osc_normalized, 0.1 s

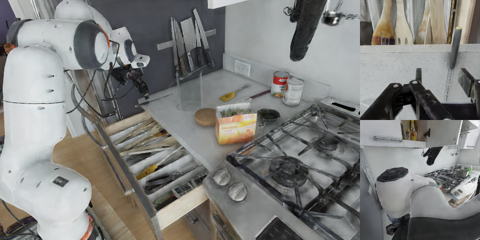R 540 434 72, 19 -3 -98, 16 99 0, 53. Camera 48 -482 591, 50 66 -56, 75 -66 -10

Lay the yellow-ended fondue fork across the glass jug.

[0.000, 0.000, 0.000, 0.000, 0.000, 0.000, -0.22]
